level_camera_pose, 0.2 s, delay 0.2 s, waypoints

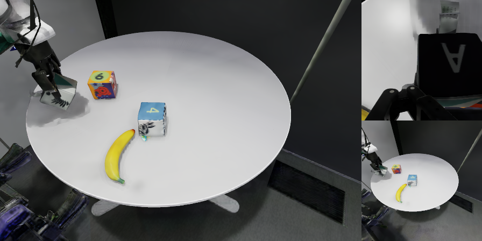R -369 415 520, 9 100 1, -23 2 97, 67. Camera 517, 2 73 69, 100 -3 0
R408604380509600501477502597067

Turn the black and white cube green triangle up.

R404602382526597501497500600027
